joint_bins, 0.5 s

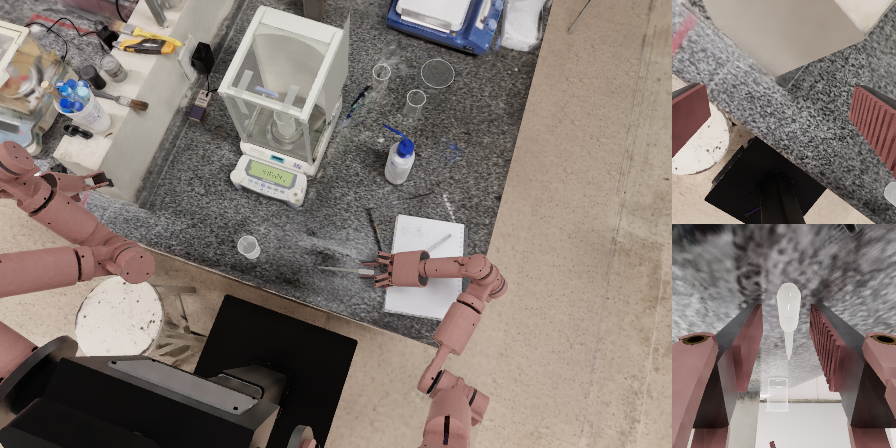R joints -72 83 117 -68 47 106 70, 393 -223 18, -12 67 -73, -98 -19 -1, 30. L joints -138 -121 59 -139 59 135 10, 334 454 200, 32 3 -95, 62 -76 18, 81. Camera 169 -216 1220, 26 9 -96, 32 -95 0

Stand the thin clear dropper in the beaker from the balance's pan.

128 128 128 128 128 129 128 0 128 128 128 128 128 128 128 254
